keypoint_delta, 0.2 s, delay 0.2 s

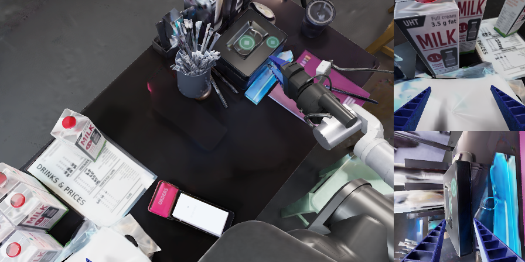R 223 941 529, -42 33 85, 26 94 -24, 49. L -304 927 -49, -48 59 65, 79 -3 61, 103. Camera 1038, 0 95 32, 100 0 0

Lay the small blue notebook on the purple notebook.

R487471479501571484522546464
